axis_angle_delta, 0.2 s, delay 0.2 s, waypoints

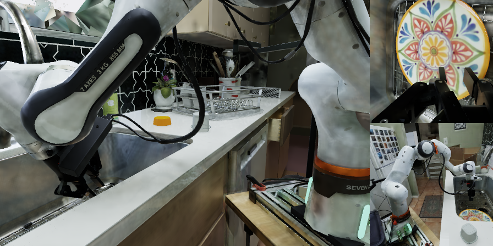R 211 553 170, 36 -43 -83, -65 52 -55, 30. Camera -414 515 459, 93 -30 -20, -30 -95 0

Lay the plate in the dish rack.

position: -1.1 4.9 -8.6; rotation: 0.37 -0.37 -0.85 9.9; gripper: 2.9
